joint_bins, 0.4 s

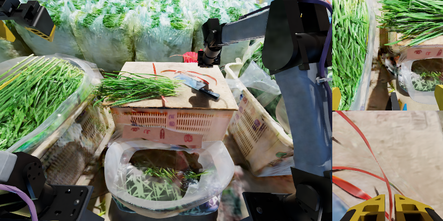R joints 15 138 116 -29 13 15, 604 -180 84, 65 -6 -76, -8 -100 1, 5. L joints 13 78 97 -83 7 12, 279 346 306, 45 -2 -89, -1 -100 2, 93. Camera -73 -1 404, 72 2 -69, 4 -100 0

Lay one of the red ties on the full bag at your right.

127 128 128 127 128 128 0 128 128 128 128 128 128 255
